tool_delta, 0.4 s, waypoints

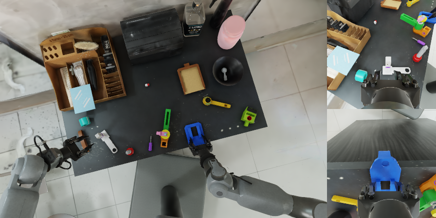R 164 1129 -1, -14 82 56, -97 0 -25, 54. L -319 1034 -18, 44 83 34, 61 1 -79, 41. Camera 1150, 1 99 12, 100 -1 0

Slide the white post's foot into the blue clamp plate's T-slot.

R503499502500501500486 L500503566499500500501
